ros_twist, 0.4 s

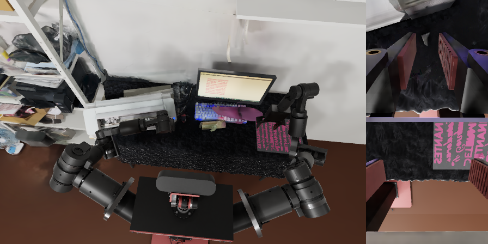R 446 -431 213, 2 1 -100, 0 -100 -1, 86. L 456 135 45, 22 -2 -98, -5 -100 1, 25. Camera -160 6 1352, 46 3 -89, 9 -100 2

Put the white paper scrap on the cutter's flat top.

right_twist: {linear: {x: 0.000, y: 0.000, z: 0.000}, angular: {x: 0.00, y: 0.00, z: 0.00}}
right_gripper: {position: 0.086}
left_twist: {linear: {x: 0.002, y: 0.000, z: -0.009}, angular: {x: 0.00, y: 0.00, z: 0.00}}
left_gripper: {position: 0.026}
